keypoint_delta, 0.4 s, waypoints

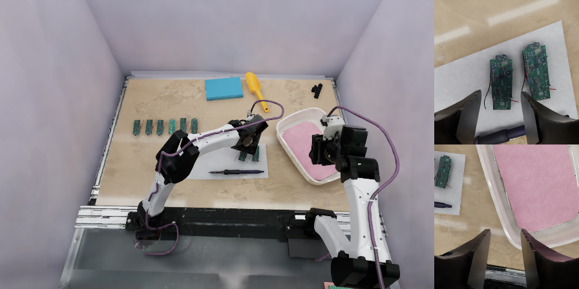R 339 765 376, -10 72 68, 99 0 14, 39. L 101 925 478, 16 89 42, 94 -1 -34, 50. Camera 977, -2 88 48, 100 2 0

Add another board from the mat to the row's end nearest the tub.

R500500500496500500505500501 L502530501498508487491505493
